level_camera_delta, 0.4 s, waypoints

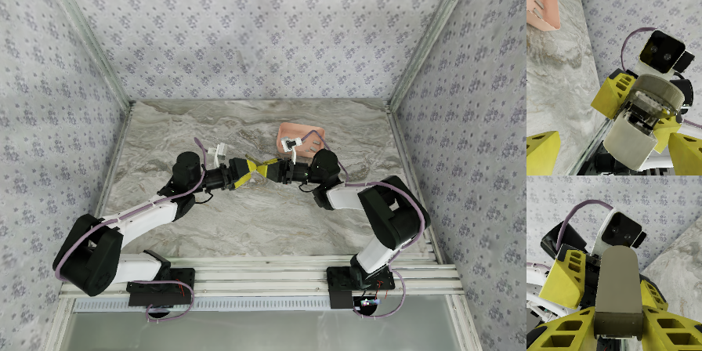R -6 715 441, -99 -7 8, 0 73 68, 27. L -39 724 434, 94 15 32, 22 -95 -21, 75. Camera 948, 0 86 50, 100 0 0

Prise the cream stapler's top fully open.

R523480479493488505473 L514467481543526497501
